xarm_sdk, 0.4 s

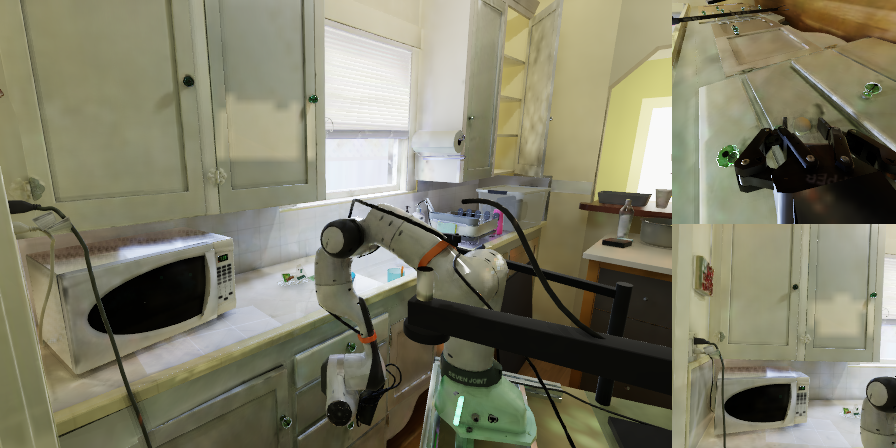R 373 -238 -268, 22 -89 -39, 22 44 -87, 58. Camera 8 795 549, 37 -90 -21, -93 -38 0
arm.set_servo_cartesian([373.1, -238.3, -267.7, -114.0, 17.2, -173.4])
arm.set_gripper_position(559)

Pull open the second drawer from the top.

arm.set_servo_cartesian([371.9, -239.8, -263.5, -114.1, 15.9, -173.7])
arm.set_gripper_position(557)
